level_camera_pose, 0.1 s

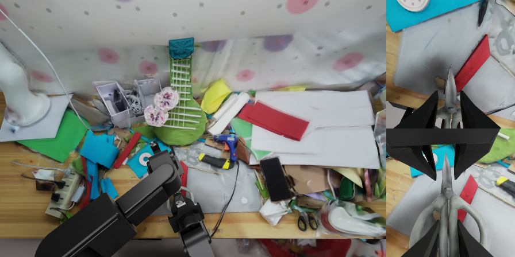R -41 750 93, -32 62 72, 91 0 41, 23. L -79 737 165, 2 100 -1, 90 -1 44, 29. Camera 836, 1 90 43, 100 -1 0
R490687273468562572591500541023 L480684291502600499590499544029

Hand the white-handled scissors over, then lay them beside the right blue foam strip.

R490687273467561572591500542010 L480687290501600497590500544003
